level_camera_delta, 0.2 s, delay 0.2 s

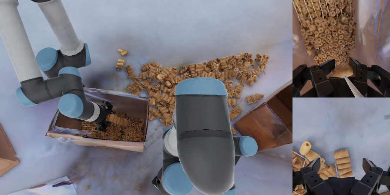R 323 1034 177, -25 96 13, -65 -7 -75, 85. L -169 868 289, 31 94 15, 22 -23 95, 34. Camera 1107, 0 91 42, 100 0 0

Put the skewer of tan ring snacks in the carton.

R500500500500500500501 L489563519508508501501
